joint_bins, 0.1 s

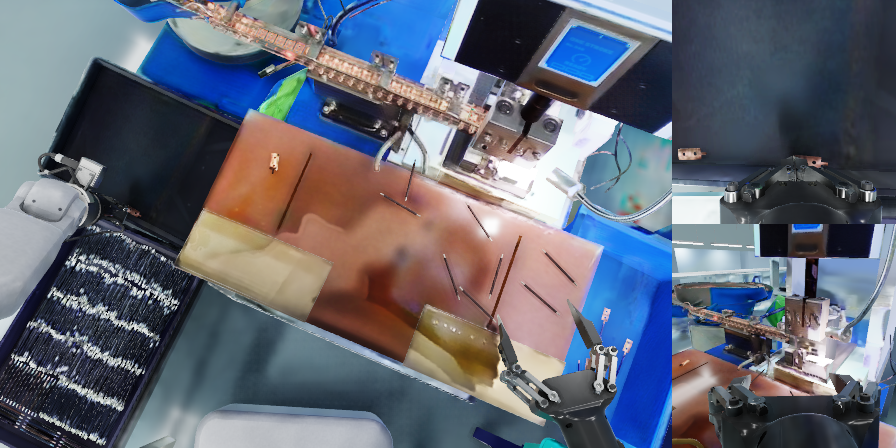R joints -98 64 73 134 37 -34 -26, 420 -332 164, 93 25 -26, 26 -96 2, 88. L joints -11 -66 115 -30 -111 24 16, 655 391 -266, 31 2 -95, -36 -92 -14, 0. Camera 348 -90 771, 27 1 -96, 5 -100 0

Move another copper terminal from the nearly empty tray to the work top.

128 128 128 128 128 128 128 255 127 128 128 130 129 130 138 116
